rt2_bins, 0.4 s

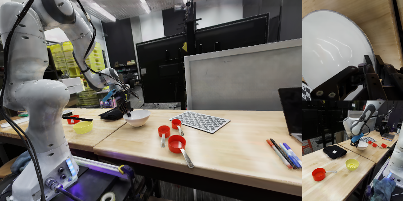R 440 -77 59, -18 -41 -89, 31 84 -45, 12. Camera -275 -558 339, 90 38 -23, 36 -92 -13

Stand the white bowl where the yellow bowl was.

0 128 128 142 128 128 128 254
